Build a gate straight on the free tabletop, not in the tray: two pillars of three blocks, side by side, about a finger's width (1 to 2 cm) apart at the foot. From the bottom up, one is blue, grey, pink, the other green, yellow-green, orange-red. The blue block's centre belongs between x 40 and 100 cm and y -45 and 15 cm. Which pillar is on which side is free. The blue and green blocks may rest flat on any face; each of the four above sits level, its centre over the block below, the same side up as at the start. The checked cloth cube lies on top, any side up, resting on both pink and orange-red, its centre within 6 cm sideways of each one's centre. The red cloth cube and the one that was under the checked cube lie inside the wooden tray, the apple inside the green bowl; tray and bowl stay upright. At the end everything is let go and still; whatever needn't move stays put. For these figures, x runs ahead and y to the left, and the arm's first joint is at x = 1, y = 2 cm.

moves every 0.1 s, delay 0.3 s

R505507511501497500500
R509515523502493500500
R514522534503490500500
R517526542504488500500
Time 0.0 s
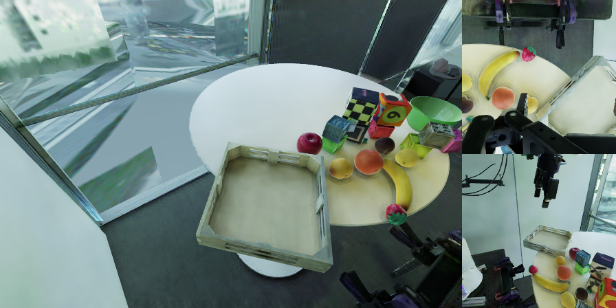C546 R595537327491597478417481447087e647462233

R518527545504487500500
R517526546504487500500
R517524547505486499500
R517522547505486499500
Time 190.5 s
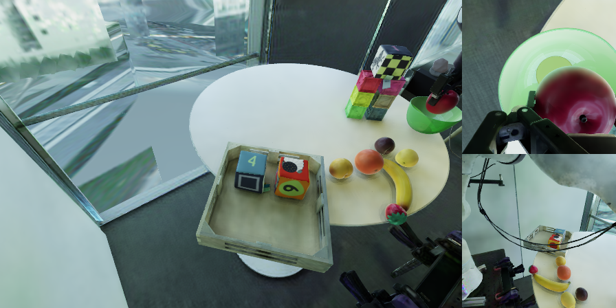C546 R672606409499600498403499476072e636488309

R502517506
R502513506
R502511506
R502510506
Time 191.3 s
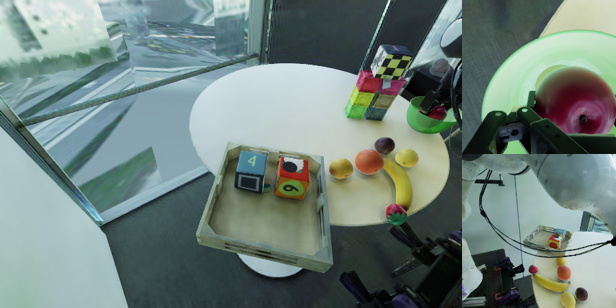C546 R672619409499600498403499476072e637493313

R502505507
R503503507
R503501507
R503501507
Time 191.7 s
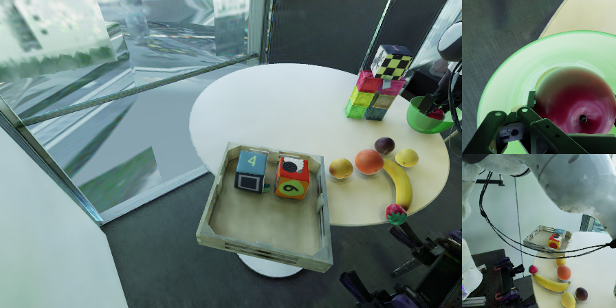C546 R672621409499600498403499476072e637494314

R502501507
R502501506
R501501505
R501501503
hold
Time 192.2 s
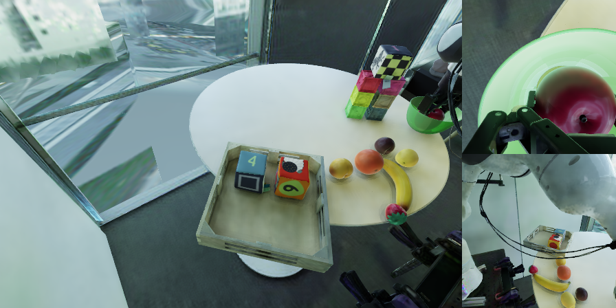C546 R672621410500600499403499476072e637495314

hold
hold
hold
R500499499500500501516
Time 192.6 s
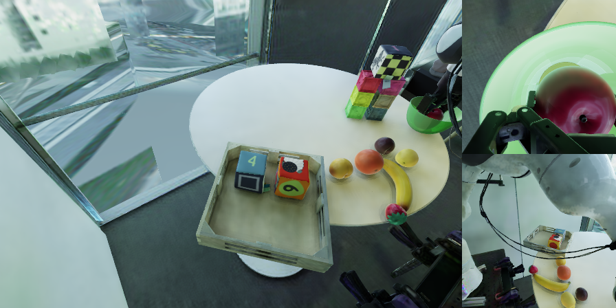C546 R672621411500600500403500476072e637495314

R500499499500500501516
R500499499499500500516
R500499499499500500509
hold
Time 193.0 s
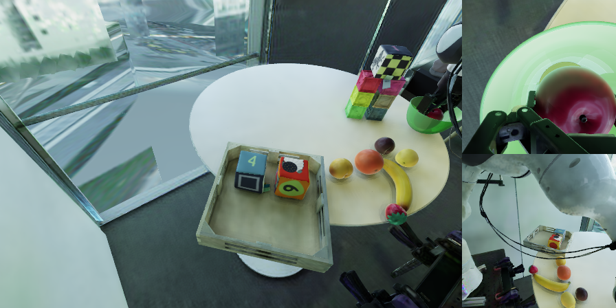C546 R672621411500600500403500476075e637495314

hold
hold
hold
hold
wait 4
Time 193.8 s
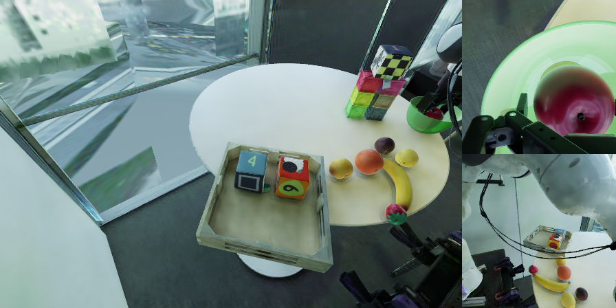C546 R672621411500600500403500476088e637495314

R500484500
R501468500
R501447499
R501431497
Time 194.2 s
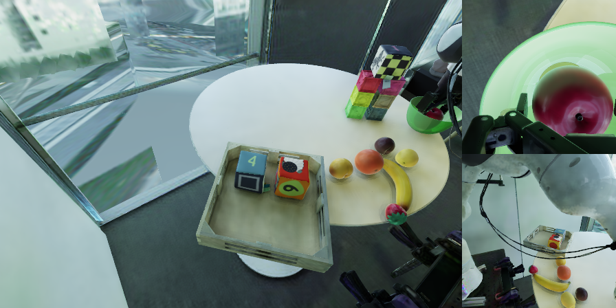C546 R672621411499600500403499476088e637495314

R500422496
R499420494
R498428493
R498438493
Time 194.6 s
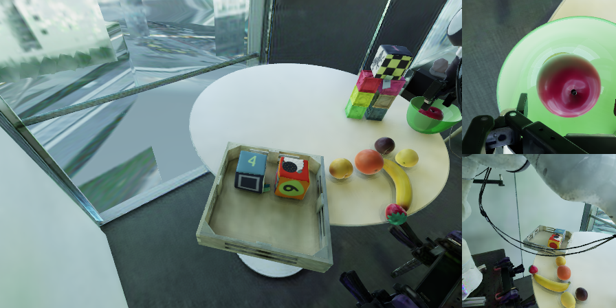C546 R673609412499600500403499474088e637491311

R498461494
R499481495
R500496495
R501502496
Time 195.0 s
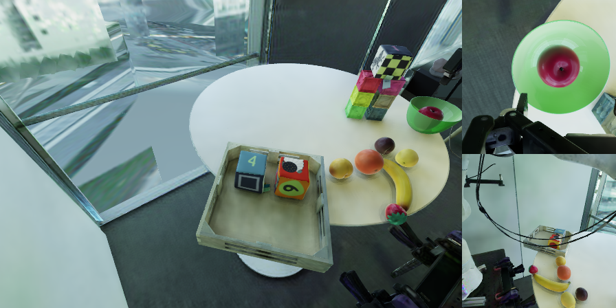C546 R672587412498600500403498474088e637483304

R501502496
R500502497
R500502497
R500502498
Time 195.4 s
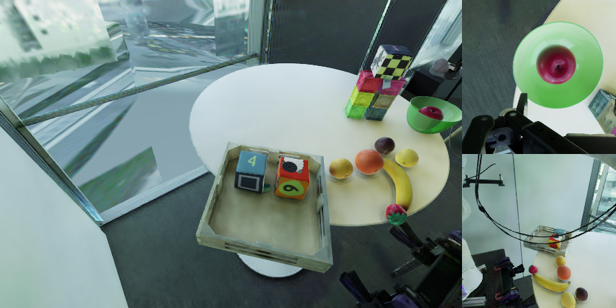C546 R672583412499600500403499475088e637481303

hold
hold
hold
hold
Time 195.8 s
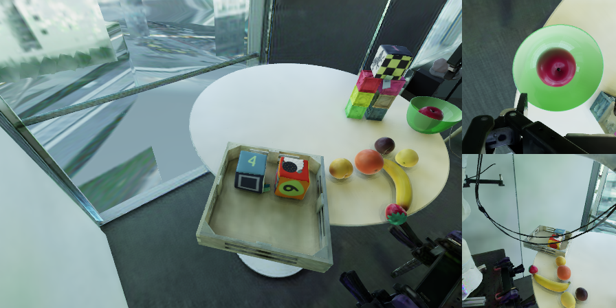C546 R672584411500600499403500476088e637481303

hold
hold
hold
hold
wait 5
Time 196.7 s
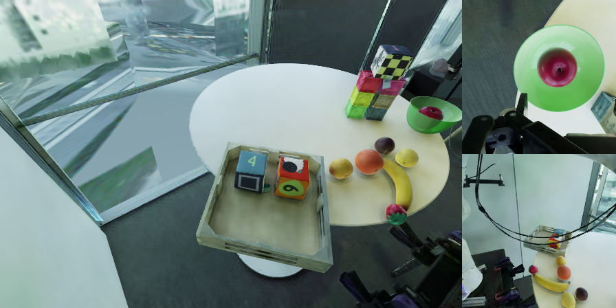C546 R673584411500600499403500476088e637481303

hold
hold
hold
hold
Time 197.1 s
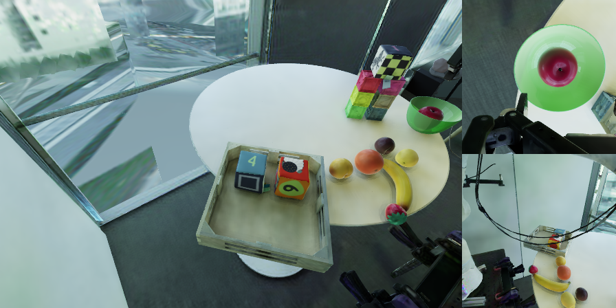C546 R673584411500600499403500476088e637481303

done
